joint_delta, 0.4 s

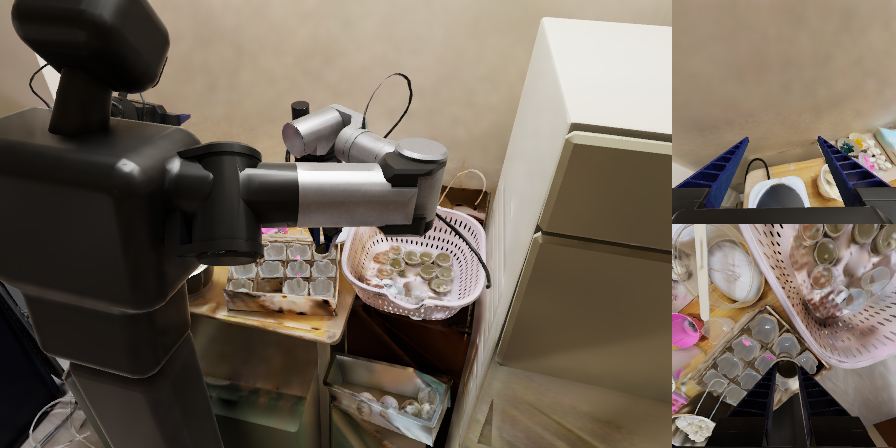R joints -53 -76 46 -122 -80 88 -2, 302 -259 118, 6 -4 -100, -50 -87 0, 31. L joints -22 11 11 -128 18 70 92, 535 212 269, 94 -17 -30, -17 -99 2, 103. Camera -495 -507 840, 76 21 -62, 26 -96 0

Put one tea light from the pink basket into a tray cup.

R517518519509533482501484 L500500500500500500500499
